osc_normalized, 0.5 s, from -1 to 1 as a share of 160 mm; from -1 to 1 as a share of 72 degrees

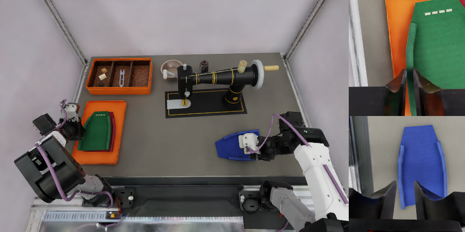R 161 -246 114, 15 59 -80, 98 1 19, 29. L 281 470 45, 73 -4 -68, -8 -100 -2, 11. Camera -100 10 858, 49 4 -87, 2 -100 -4

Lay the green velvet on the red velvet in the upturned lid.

[0.000, 0.000, 0.000, 0.000, 0.000, 0.000, 0.40, -0.002, -0.007, -0.004, -0.001, 0.001, 0.002, 0.99]
